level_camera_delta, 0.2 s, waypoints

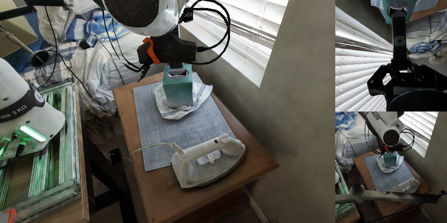R -21 204 548, 8 44 89, -100 0 9, 51. Camera 542, -10 74 67, 99 14 0

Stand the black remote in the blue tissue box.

R500514499500500500460
